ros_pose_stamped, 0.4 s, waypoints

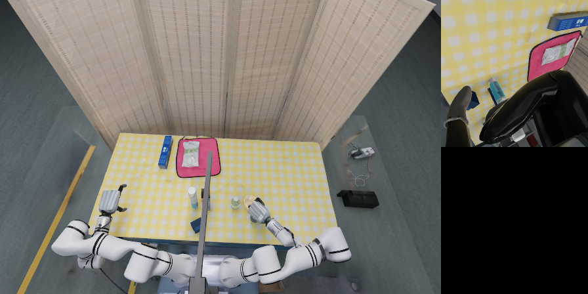R 319 -247 189, 45 -21 -87, 43 90 0, 31, tips -13 99 118, -25 125 135, -30 87 92, -42 91 72, -59 88 68. L 297 436 273, 46 -44 -77, 88 10 47, 99, tips 11 66 139, 22 155 138, 32 82 94, 39 80 74, 53 87 60. Camera -103 -29 1418, 54 1 -84, 6 -100 3
right_pose: {position: {x: 0.3190, y: -0.2474, z: 0.1887}, orientation: {x: 0.214, y: 0.943, z: -0.057, w: 0.250}}
right_gripper: {position: 0.0308}
right_thumb: {thumb_x: -0.0132, thumb_y: 0.0994, thumb_z: 0.1180}
right_index: {index_x: -0.0253, index_y: 0.1254, index_z: 0.1347}
right_middle: {middle_x: -0.0299, middle_y: 0.0867, middle_z: 0.0921}
right_ring: {ring_x: -0.0417, ring_y: 0.0915, ring_z: 0.0715}
right_little: {little_x: -0.0590, little_y: 0.0881, little_z: 0.0682}
left_pose: {position: {x: 0.2967, y: 0.4362, z: 0.2733}, orientation: {x: 0.669, y: 0.659, z: 0.010, w: 0.342}}
left_gripper: {position: 0.0993}
left_thumb: {thumb_x: 0.0109, thumb_y: 0.0660, thumb_z: 0.1387}
left_index: {index_x: 0.0218, index_y: 0.1552, index_z: 0.1383}
left_middle: {middle_x: 0.0319, middle_y: 0.0815, middle_z: 0.0940}
left_ring: {ring_x: 0.0388, ring_y: 0.0803, ring_z: 0.0740}
left_little: {little_x: 0.0531, little_y: 0.0871, little_z: 0.0598}

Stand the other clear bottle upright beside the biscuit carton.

right_pose: {position: {x: 0.2869, y: -0.1604, z: 0.2010}, orientation: {x: 0.051, y: 0.965, z: -0.014, w: 0.256}}
right_gripper: {position: 0.0051}
left_pose: {position: {x: 0.2967, y: 0.4361, z: 0.2734}, orientation: {x: 0.669, y: 0.659, z: 0.009, w: 0.342}}
left_gripper: {position: 0.1026}
left_thumb: {thumb_x: 0.0109, thumb_y: 0.0663, thumb_z: 0.1386}
left_index: {index_x: 0.0219, index_y: 0.1550, index_z: 0.1383}
left_middle: {middle_x: 0.0319, middle_y: 0.0815, middle_z: 0.0939}
